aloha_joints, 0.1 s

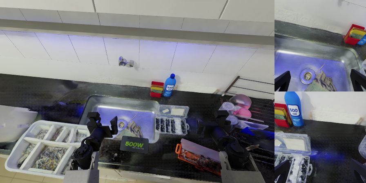R joints 30 -6 -6 129 -5 -39 2, 439 -279 213, 87 -2 -49, 0 -100 3, 89. L joints -29 3 3 -125 16 32 6, 448 206 201, 89 -20 -41, -10 -96 25, 89. Torso joints -45. Base. Head 0 54. Camera 160 59 821, 59 0 -80, 0 -100 0
[-0.511, 0.045, 0.057, -2.183, 0.274, 0.562, 0.112, 0.99, 0.516, -0.102, -0.112, 2.243, -0.093, -0.676, 0.036, 0.99, -0.045, 0.000, 0.000, 0.000, 0.000, 0.939]

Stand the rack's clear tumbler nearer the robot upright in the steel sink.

[-0.457, 0.040, 0.077, -2.159, 0.419, 0.672, 0.202, 0.99, 0.480, -0.142, -0.171, 2.271, -0.125, -0.859, 0.068, 0.99, -0.045, 0.000, 0.000, 0.000, 0.000, 0.941]
